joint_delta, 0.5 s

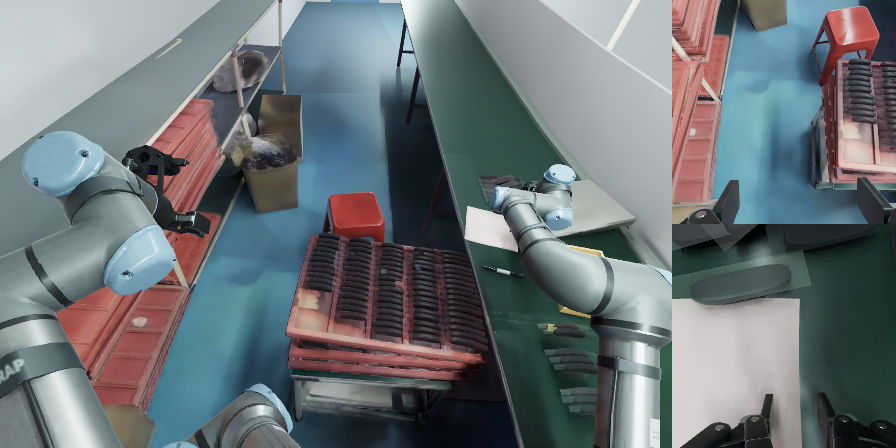R joints -100 -150 -48 -60 89 4, 857 -593 22, 20 -5 -98, -25 -97 0, 38. L joints -44 -54 -111 -85 71 41, 376 376 421, 47 1 -88, 3 -100 1, 88. Camera -60 53 931, 69 3 -72, 7 -100 3

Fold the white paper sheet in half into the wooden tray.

R501496497507499501499
